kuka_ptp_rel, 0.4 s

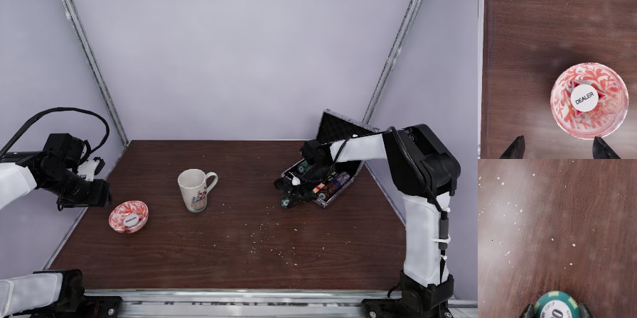R joints 22 118 78 -42 -36 -82, 334 -160 43, -12 58 -81, 96 26 5, 38. L joints 2 60 49 -55 0 0, 238 409 151, 41 1 -91, 4 -100 0, 57. Camera -178 6 652, 77 1 -63, 1 -100 0

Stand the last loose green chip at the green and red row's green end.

R: PTP_REL {A1 1.31, A2 10.09, A3 23.89, A4 -7.63, A5 30.15, A6 -14.02}
R: GRIP(27.2)
L: GRIP(56.4)
